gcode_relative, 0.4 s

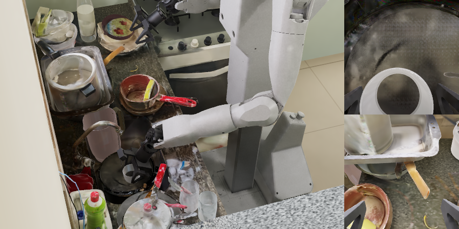R 454 -239 401, 81 0 -59, 0 -100 -1, 89. L 616 234 91, 55 0 -84, 0 -100 0, 89. Base. Head 0 60. Camera 898 1670 1894, -21 -67 -71, -95 30 0

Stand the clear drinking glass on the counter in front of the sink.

T1 G91 G1 X0.0 Y0.0 Z0.0 A0.0 B0.0 C0.0 S89.2
T2 G91 G1 X-0.1 Y0.4 Z-0.1 A0.1 B0.0 C0.0 S51.7
